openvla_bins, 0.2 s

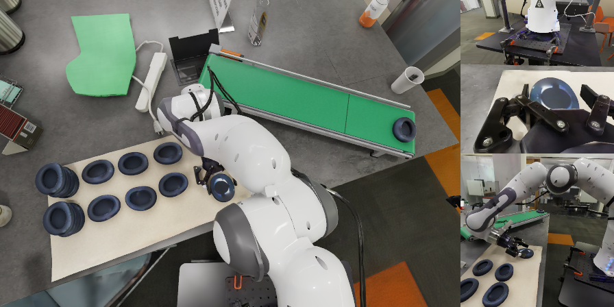R -24 122 788, 29 95 12, -93 30 -19, 88. Camera 818, 9 -32 -94

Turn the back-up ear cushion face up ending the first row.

127 126 128 128 128 128 255
